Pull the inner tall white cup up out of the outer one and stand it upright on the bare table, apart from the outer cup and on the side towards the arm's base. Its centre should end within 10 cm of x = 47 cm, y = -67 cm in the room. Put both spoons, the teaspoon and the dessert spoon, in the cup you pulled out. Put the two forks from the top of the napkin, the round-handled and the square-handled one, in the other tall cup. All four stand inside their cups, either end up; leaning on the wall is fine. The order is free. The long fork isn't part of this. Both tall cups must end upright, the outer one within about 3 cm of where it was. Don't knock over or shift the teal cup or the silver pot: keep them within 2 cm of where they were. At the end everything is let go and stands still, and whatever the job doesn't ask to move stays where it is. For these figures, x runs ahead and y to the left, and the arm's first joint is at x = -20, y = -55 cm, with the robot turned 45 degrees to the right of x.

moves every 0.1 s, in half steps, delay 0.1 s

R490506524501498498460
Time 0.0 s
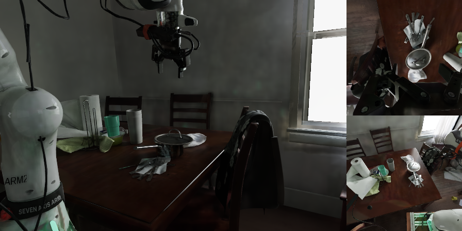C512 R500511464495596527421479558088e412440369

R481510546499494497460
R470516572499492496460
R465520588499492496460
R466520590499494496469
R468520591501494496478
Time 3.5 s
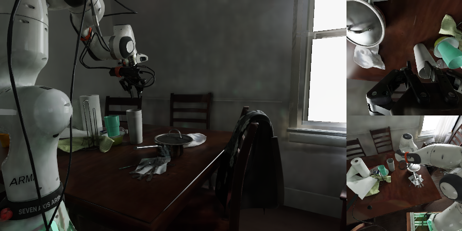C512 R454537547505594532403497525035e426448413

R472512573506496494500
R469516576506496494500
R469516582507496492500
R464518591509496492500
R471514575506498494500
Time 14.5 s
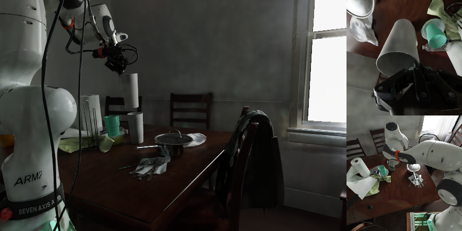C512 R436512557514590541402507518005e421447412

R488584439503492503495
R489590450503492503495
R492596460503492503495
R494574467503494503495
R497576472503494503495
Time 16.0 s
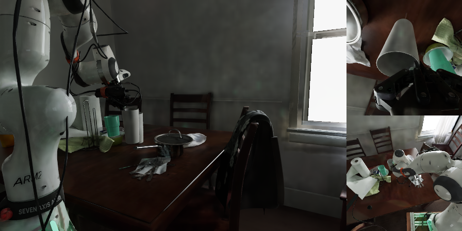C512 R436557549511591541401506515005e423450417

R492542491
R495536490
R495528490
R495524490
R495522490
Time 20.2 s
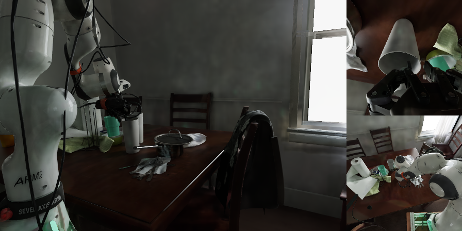C512 R435566548511590543401505515035e423451420

R500402500
R508408490496506505500
R514424482494510511500
R523450468490518518500
R528470459490524524500
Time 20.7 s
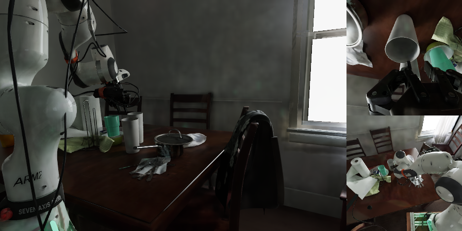C512 R437552546511590541402502522035e422447414

R527482450489530528500
R525488443489532532500
R519494437491534535500
R513496433494536538500
R512502430496538537500
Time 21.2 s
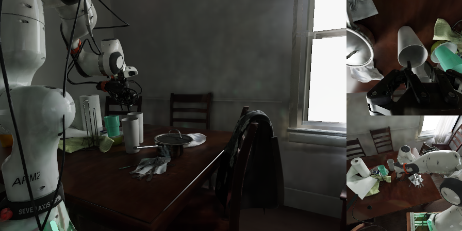C512 R443551537503594534412487545035e423445408

R513506428499538535500
R515510429500540534500
R517512428500542534500
R517514430502544534500
R518514430502546534500
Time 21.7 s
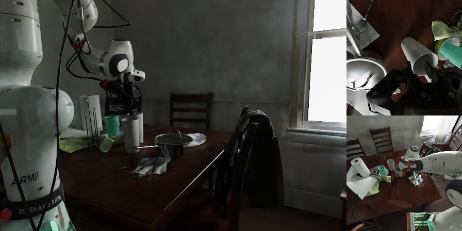C512 R448555526492594534431471566035e423443403

R518514432502546532500
R519512435504546533500
R519510437504548533500
R519510437505548531500
R519510437505548531500
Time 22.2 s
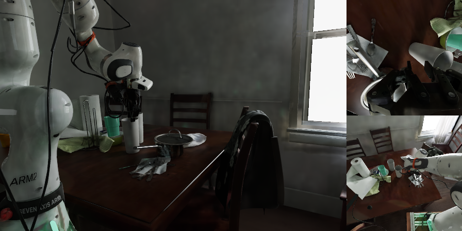C512 R452559514484592536460460582035e422442397

R519510437505548531500
R520510437505548529500
R520510437505548529500
R520510437505550529500
R520510437505550529500
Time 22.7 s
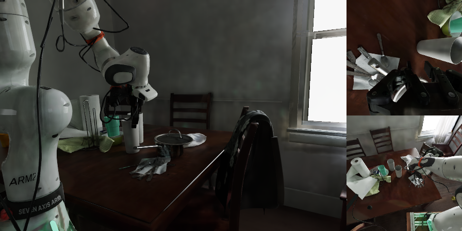C512 R456564503478588543494455589035e422441393

R520512439506550527500
R520512439506550527500
R521512442506550527500
R521512442506552527500
R523512442507552525500
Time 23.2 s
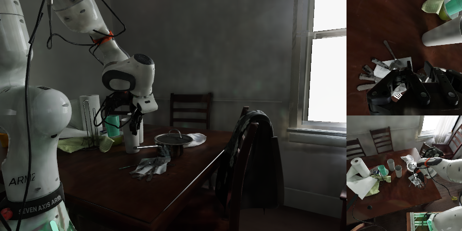C512 R460568491477583550529457585035e421440388

R522514444507552525500
R522516446507552525500
R524518447507552525500
R524520451507552523500
R524524453505552523500
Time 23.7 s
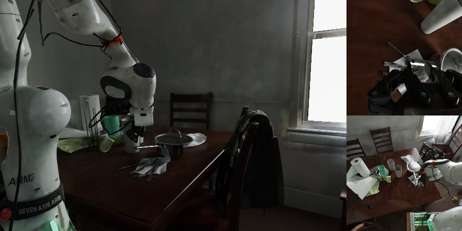C512 R464574481480579558561463571035e422440386

R525528456505552523500
R526532458503552522500
R530538459503552522500
R531546462501552521500
R533552462502552520500
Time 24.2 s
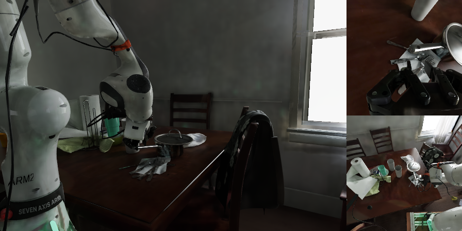C512 R467580473487575565585475546035e423440387

R535556463502552520500
R534558461503550518500
R534558461503550518500
R531556457505550518500
R526552458505548516500
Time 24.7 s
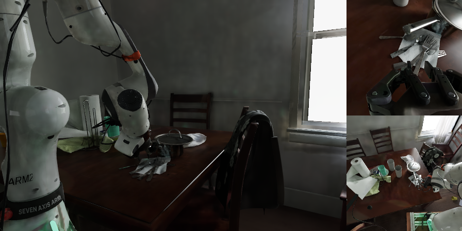C512 R470589465498574567598489516035e427441392

R521538467505536510500
R518532470506530506500
R514524475505526504500
R512522475505526504500
R512520477506522502500
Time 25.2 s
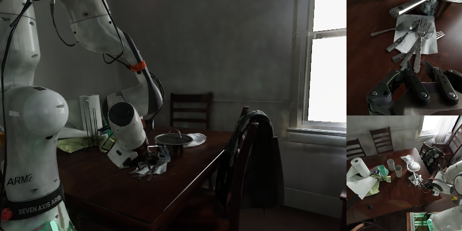C512 R471596459505574567600498495035e431442395

R512514483504516499500
R514514488504514499500
R515516492503514497500
R515518492503516497500
R513522492503516497500
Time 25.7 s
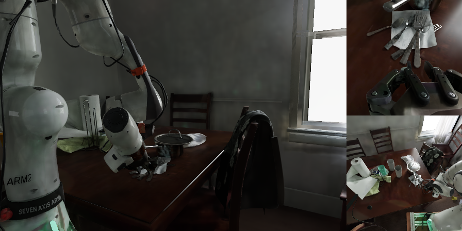C512 R471598457509573568599501486035e432443397

R513520494503514497500
R513516494503510497500
R514510496502506494500
R516506497502504494500
R518504497502504494500
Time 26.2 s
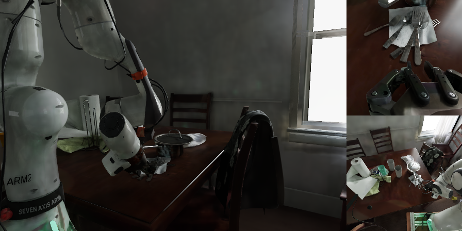C512 R471600456510573568598503482035e434444399

R517502499502504492500
R515502499502502494500
R509502499
R504502499
hold
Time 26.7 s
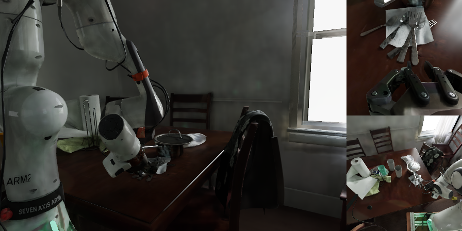C512 R473600455513572568598501481035e434444399

hold
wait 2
R501502509
R504504514
R503504516498502499500
R501506517
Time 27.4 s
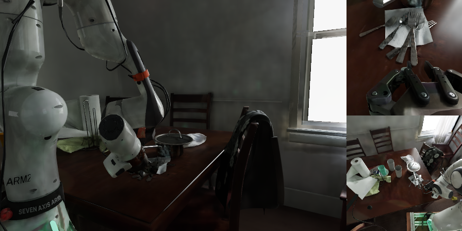C512 R474600456514571569598500480035e435444400

R498510520
R494510519
R495512522
R495512522497500501500
R496510520
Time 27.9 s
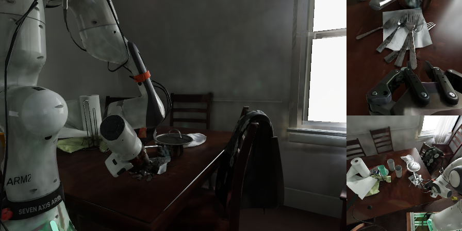C512 R475601459515571569598500479035e436445402

R496512520
R495512522
R496510520
R496512520
R494514519
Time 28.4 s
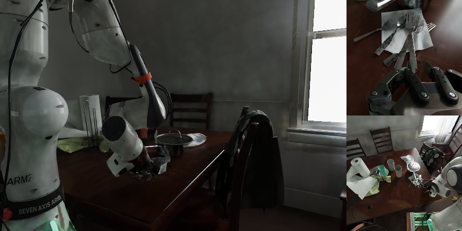C512 R475603461515571568598500478035e437446405

R494514517
R493518516
R493520515
R492518512
R492516510
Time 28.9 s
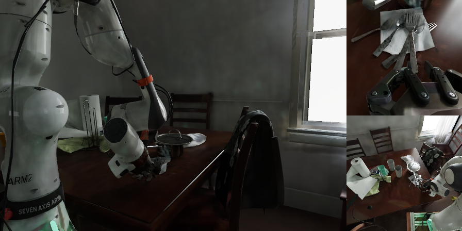C512 R476605463515571568598500478035e438448407

R491512510
R491510510
R491510510
R491508510
R491508508
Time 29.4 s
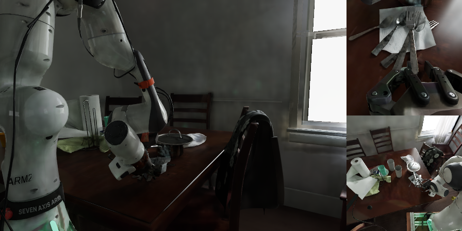C512 R476607463515572568598500478035e439449409

R491508508
R491510508
R491510508
R500500500500500500500
hold
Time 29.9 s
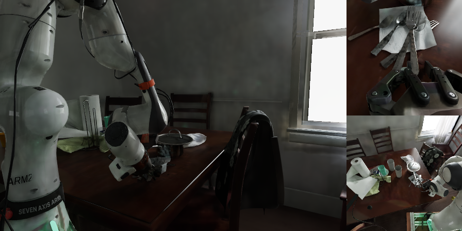C512 R476607463515571568598500478035e440449410

hold
hold
R500500500500500500465
R500500500500500500465
R501500498500500500469
R499502497500500500478
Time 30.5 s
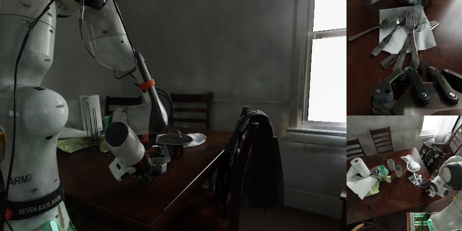C512 R476607464515571569598500478018e440449410

R499502497500500500482
R499502497500500500482
R499502497500500500482
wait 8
R499486497
R499470497
R506460489
R513448481501498496490
R522442471502498494490
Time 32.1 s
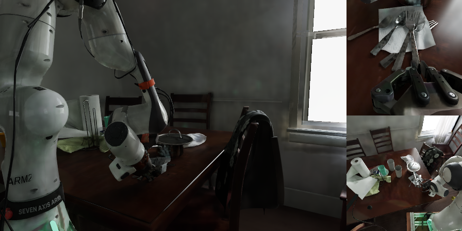C512 R477606462516571568597499478018e440449408

R526440464505496491490
R533432452508492488490
R536426442510488482490
R531418457511480480490
R523414476511474478490
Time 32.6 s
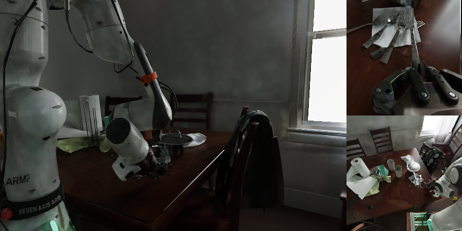C512 R484600452519569569598492481018e438445400

R512408516507464477490
R506406546504458474490
R502406570500454473490
R504408583495452471490
R503410594491450470490
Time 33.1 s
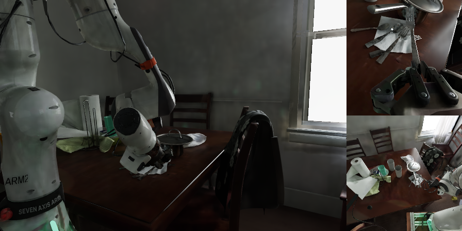C512 R486588457512565575597478504018e432442391

R501410599492452468490
R498412598492452468490
R492414594492454468490
R488418589494454467490
R485418584494454467490
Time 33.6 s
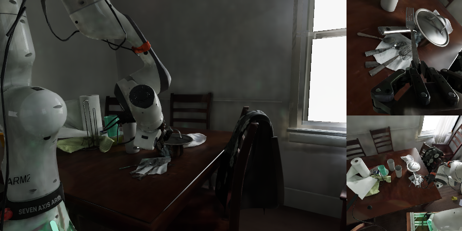C512 R485576473502567574585460534018e427440388

R481420578496452467490
R480422575496452467490
R477420577498452466490
R477418579498454466490
R475416582499454464490
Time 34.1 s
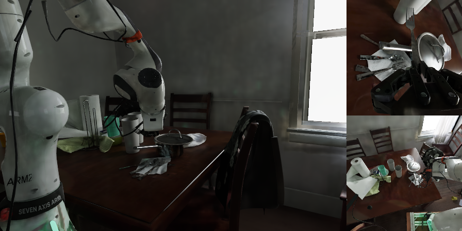C512 R480566486491568572562447558018e424440387

R474412586500454462490
R473412588500454462490
R473410590500454460490
R471410589500456460490
R471410589501456458490
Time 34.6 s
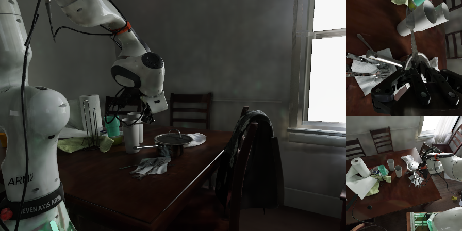C512 R473555500483571568530438572018e422440387

R471410589503458459490
R470410591503458459490
R470412593503458459490
R469412595503458457490
R469414601503458457490
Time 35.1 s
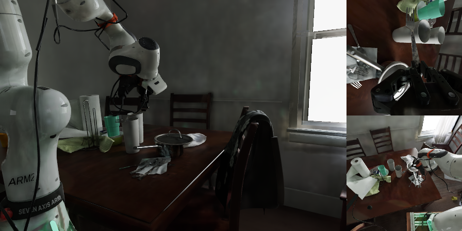C512 R466543514481575563493435575018e421440388

R468416605504460455490
R469418610506460456490
R469418614506462456490
R470420612506462456490
R472420613508464456490
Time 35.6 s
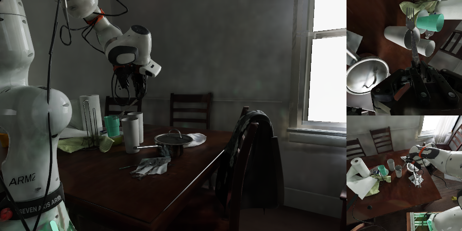C512 R459533529483579559458440568018e421441393

R480432592509474467490
R479434592509476465490
R477432596509472461490
R480438582509478467490
R472434592511476466490
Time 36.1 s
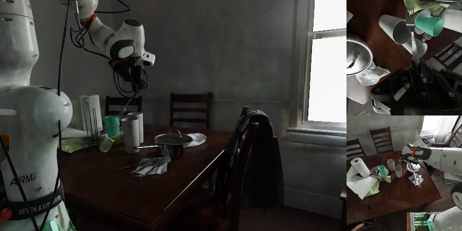C512 R455527541488582557434450557018e422442399

R472432598512474462490
R477438583512480468490
R473438590513478466490
R471436596514474463490
R467434607517470455490
